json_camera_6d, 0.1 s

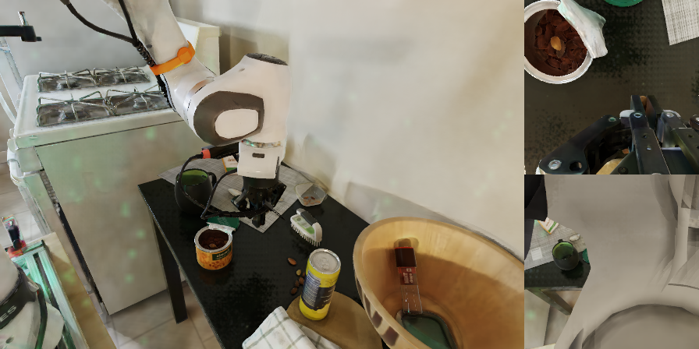R -8 103 627, -5 83 56, 79 -30 53, 10. Camera 537, 5 -84 -54
{"arm": {"position": [-0.008, 0.103, 0.627], "rotation": [-0.607, -0.469, 0.641, 0.793, -0.305, 0.528], "gripper": 0.010}}

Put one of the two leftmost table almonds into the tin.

{"arm": {"position": [-0.062, 0.102, 0.613], "rotation": [-0.606, -0.459, 0.649, 0.794, -0.294, 0.533], "gripper": 0.000}}
